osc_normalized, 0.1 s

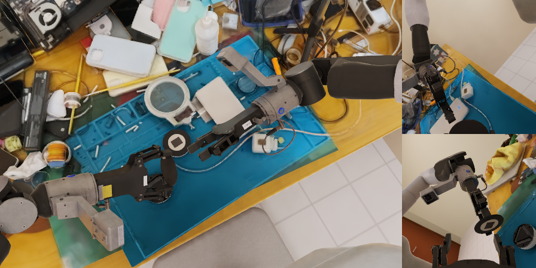R 323 -30 171, -14 99 0, 50 7 -86, 69. L 325 46 141, -10 -89 -44, -67 38 -63, 65. Camera 158 52 810, 29 -15 -95, -45 -89 0

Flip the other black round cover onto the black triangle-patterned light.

[0.000, 0.000, 0.000, 0.000, 0.000, 0.000, -1.00, -0.006, -0.015, 0.025, -0.088, 0.040, 0.055, -0.73]
